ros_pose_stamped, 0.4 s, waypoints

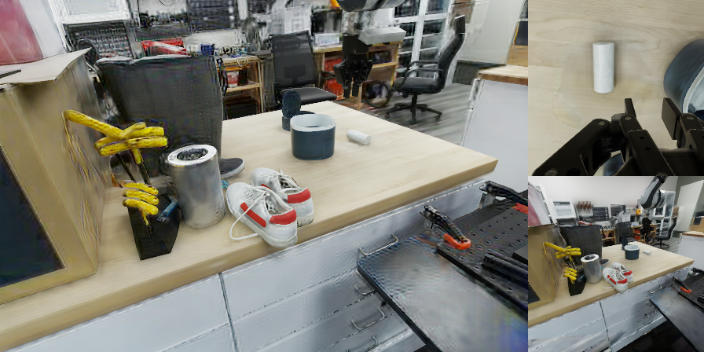R 605 -17 168, 3 0 -100, -9 100 0, 31. Camera -101 578 382, 81 -33 -48, -41 -91 -7
pose: {position: {x: 0.6053, y: -0.0173, z: 0.1675}, orientation: {x: -0.044, y: 0.999, z: 0.000, w: 0.013}}
gripper: {position: 0.0310}

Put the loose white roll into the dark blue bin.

pose: {position: {x: 0.6104, y: -0.0665, z: 0.1018}, orientation: {x: -0.038, y: 0.999, z: 0.006, w: 0.013}}
gripper: {position: 0.0616}
